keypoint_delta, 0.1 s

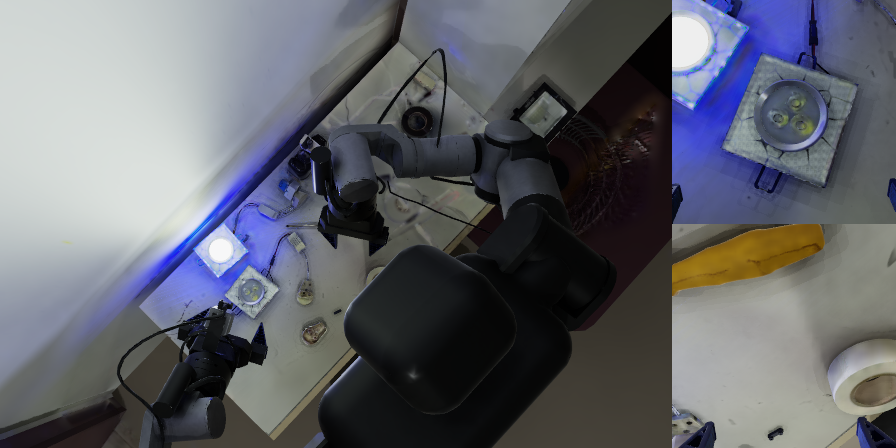R 33 1394 124, 3 93 -36, 97 -12 -22, 69. L -200 1382 -16, 19 77 61, 96 0 -30, 103. Camera 1469, 0 99 12, 100 0 0

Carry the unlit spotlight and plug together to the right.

R475500477501499503492504506 L490501512507506475516505499
